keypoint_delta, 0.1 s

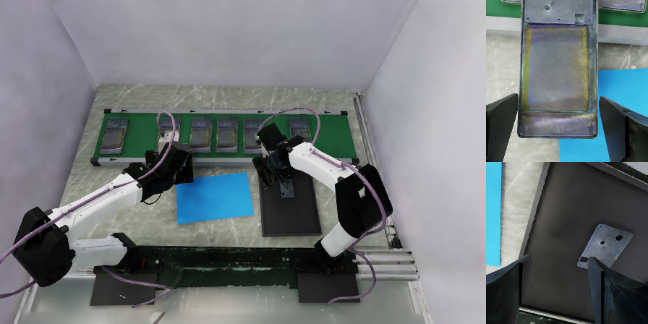R 132 900 436, -11 97 22, 92 1 39, 60. L -196 845 442, -7 70 71, 100 2 7, 80. Camera 962, 3 87 49, 100 -3 0

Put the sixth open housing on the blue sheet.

R522494497500500520516498501 L477477530492470519527479524
